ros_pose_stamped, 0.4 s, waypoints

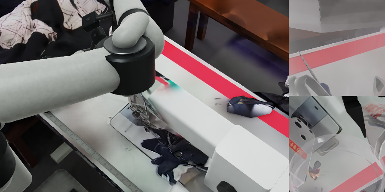R 448 -6 270, 0 0 -100, 65 76 0, 83. L 494 62 135, 90 -40 -18, -41 -91 1, 69. Camera -10 -506 1034, 39 37 -84, 67 -74 -1
right_pose: {position: {x: 0.4475, y: -0.0061, z: 0.2705}, orientation: {x: 0.348, y: 0.938, z: 0.000, w: 0.000}}
right_gripper: {position: 0.0834}
left_pose: {position: {x: 0.4945, y: 0.0623, z: 0.1354}, orientation: {x: 0.752, y: -0.156, z: 0.625, w: 0.139}}
left_gripper: {position: 0.0692}

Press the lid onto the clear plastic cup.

right_pose: {position: {x: 0.4899, y: 0.0428, z: 0.2486}, orientation: {x: 0.380, y: 0.925, z: 0.001, w: -0.001}}
right_gripper: {position: 0.0815}
left_pose: {position: {x: 0.5030, y: 0.0645, z: 0.0942}, orientation: {x: 0.753, y: -0.155, z: 0.626, w: 0.134}}
left_gripper: {position: 0.0672}
